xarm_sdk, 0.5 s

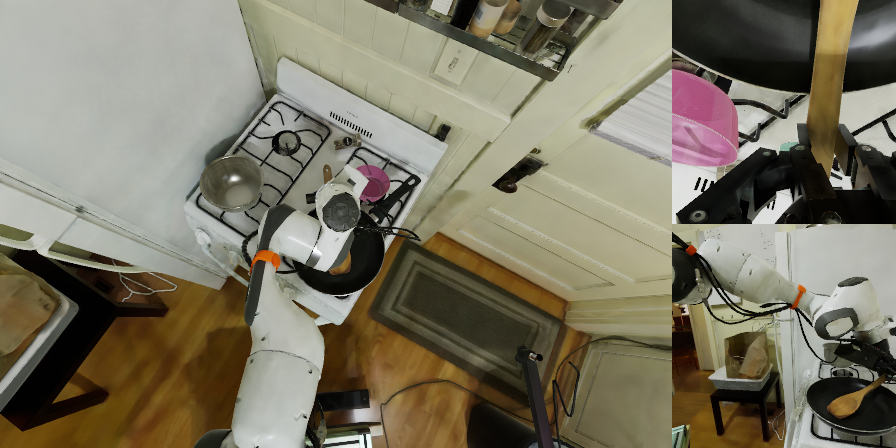R 769 -190 122, 49 2 -87, -2 100 2, 24. Camera 412 -168 976, 29 -3 -96, -10 -100 0
arm.set_servo_cartesian([769.1, -190.2, 122.1, 179.0, 29.4, -179.3])
arm.set_gripper_position(232)

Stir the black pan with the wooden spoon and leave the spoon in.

arm.set_servo_cartesian([769.1, -190.1, 122.0, 179.0, 29.4, -179.3])
arm.set_gripper_position(450)
